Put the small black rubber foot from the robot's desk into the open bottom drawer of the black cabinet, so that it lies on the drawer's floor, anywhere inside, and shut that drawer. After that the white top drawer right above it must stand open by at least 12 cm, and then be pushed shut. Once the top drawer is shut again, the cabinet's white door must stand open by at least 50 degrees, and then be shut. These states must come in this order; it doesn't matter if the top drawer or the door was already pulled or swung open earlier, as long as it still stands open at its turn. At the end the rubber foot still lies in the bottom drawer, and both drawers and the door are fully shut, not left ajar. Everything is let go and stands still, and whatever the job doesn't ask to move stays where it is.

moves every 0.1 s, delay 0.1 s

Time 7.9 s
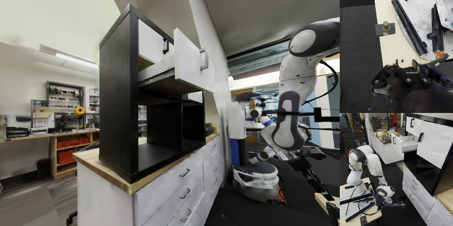C498 R671597372537584460427500432053e641438342

R506510493503502503500
R505508493503502503500
R503506494503502502500
R501504495503502502500
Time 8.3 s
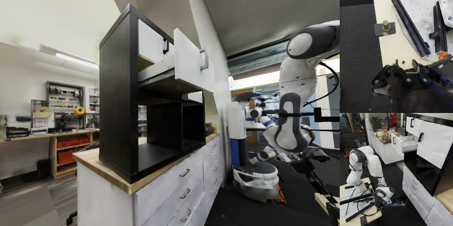C498 R673599371536585460426500433053e641439343

R500503496502501502500
R500502496502501502500
R500502496502501502500
R500502496502501502500
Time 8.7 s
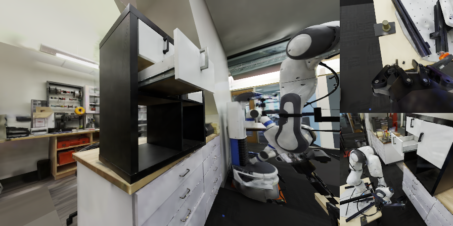C498 R673600371535585461426500433053e641439344

R500501497
hold
R499498500
R499498500
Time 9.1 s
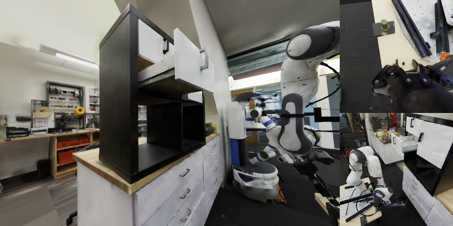C498 R673600370534586462425500434053e641439344

R499497501
R499498500
R499498500
hold
hold
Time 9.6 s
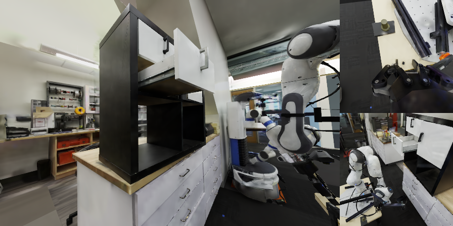C498 R673600370534586462425500434053e642439343

hold
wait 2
R501503500500500499492
R501506500500500499492
R501508500500500499494
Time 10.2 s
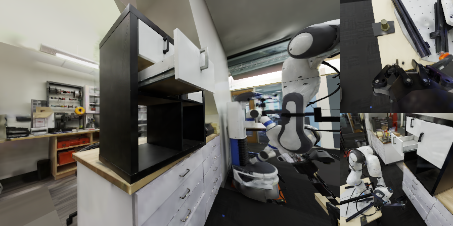C498 R673600370533586462425500434049e642439343

R502510500500500499492
R502513501500500499492
R502515501500500499494
R501513501
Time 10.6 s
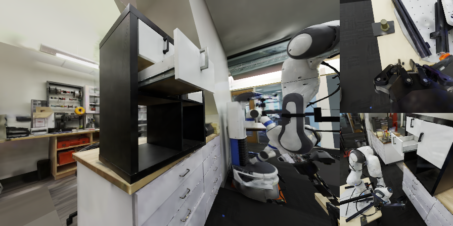C498 R673601369534586462425500434037e642439343

R500511502
R499509502
R499508503
R499508503
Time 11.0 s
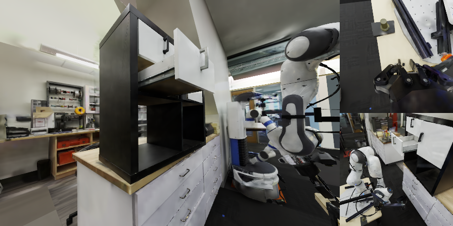C498 R673602369534586462425500433037e641440345

R499508503
R499507503
R499505503
R499503503
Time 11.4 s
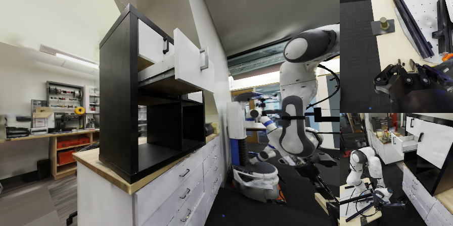C498 R673603369534586462426500433037e641441346

R499501503
hold
hold
hold
